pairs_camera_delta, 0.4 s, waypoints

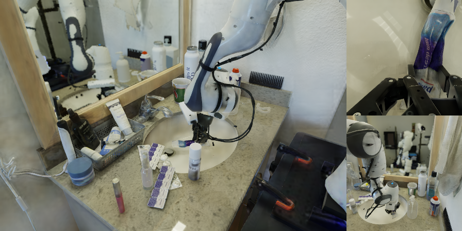R 102 119 965, -19 84 51, -23 -55 80, 37. Camera 511, -1 -85 -52

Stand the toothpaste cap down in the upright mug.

position x=+9 y=+1 z=-8 rotation rx=-1.2 ry=+0.5 rz=-0.9 grip=-37
